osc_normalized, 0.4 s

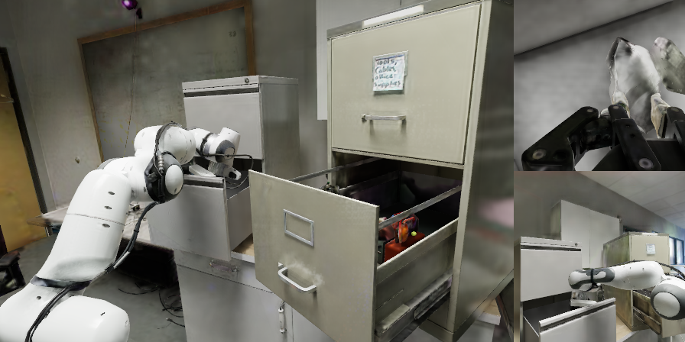R 638 249 163, -27 28 -92, 29 94 20, 30. Camera -171 -562 602, 80 54 -24, 55 -83 -6

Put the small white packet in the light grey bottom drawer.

[-0.007, 0.044, -0.193, 0.002, 0.018, -0.008, 1.00]
